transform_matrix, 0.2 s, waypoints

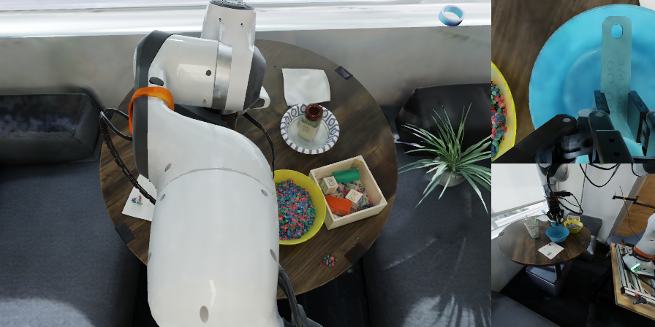R 614 67 122, -35 16 -93, 48 87 -3, 20. Camera 275 -13 796, 46 1 -89, 1 -100 0
matrix: -0.804 0.483 -0.346 0.614 0.458 0.875 0.157 0.067 0.378 -0.032 -0.925 0.122; gripper: 0.020

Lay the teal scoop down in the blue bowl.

matrix: -0.779 0.492 -0.390 0.605 0.440 0.871 0.220 0.088 0.447 0.000 -0.894 0.100; gripper: 0.000
